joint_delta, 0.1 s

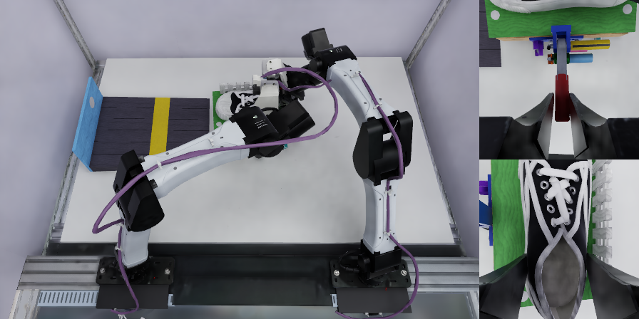R joints 17 125 117 -56 -43 -72, 461 -71 162, 11 75 -65, 97 6 24, 67. L joints -61 110 107 -62 -39 -54, 290 -25 206, 71 3 -70, 5 -100 0, 19. Camera -181 12 955, 48 2 -88, 1 -100 -2

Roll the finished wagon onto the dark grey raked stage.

R500518526478496502478 L500500500500501500499
